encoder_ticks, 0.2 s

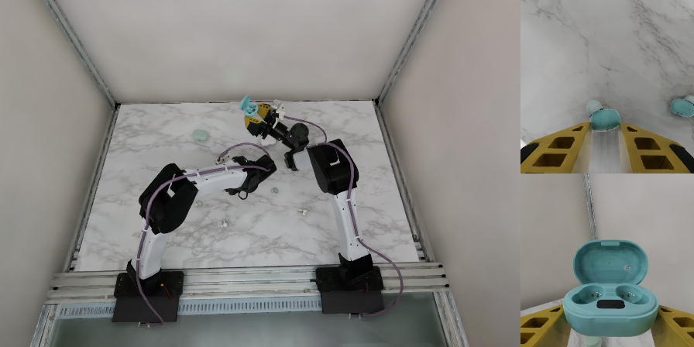R joints 20 139 79 82 -38 20, 521 -11 190, 48 83 29, 87 -47 -11, 58. L joints -49 122 85 -51 -40 -88, 342 70 44, 51 38 -77, 62 -78 2, 19. Camera -147 -17 938, 50 -2 -87, -3 -100 1
2276,3632,2948,2977,1610,2279,58,1493,3431,3014,1473,1592,1052,19

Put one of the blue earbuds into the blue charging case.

2276,3632,2948,2977,1610,2279,17,1515,3353,3087,1321,1594,1041,14
